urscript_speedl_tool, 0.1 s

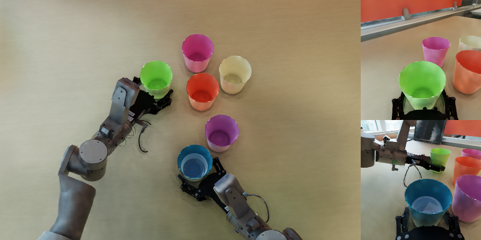R 34 1043 253, -61 31 73, 77 0 64, 70. L -59 1039 462, 53 30 79, 83 0 -56, 70. Camera 1071, 0 94 34, 100 0 0

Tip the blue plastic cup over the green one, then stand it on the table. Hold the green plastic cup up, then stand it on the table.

speedl(in_tool([0.000, 0.000, 0.000, 0.00, 0.00, 0.00]), a=5) # right
rq_move(63) # right
speedl(in_tool([-0.002, -0.004, -0.002, 0.00, 0.00, 0.00]), a=5) # left
rq_move(63) # left
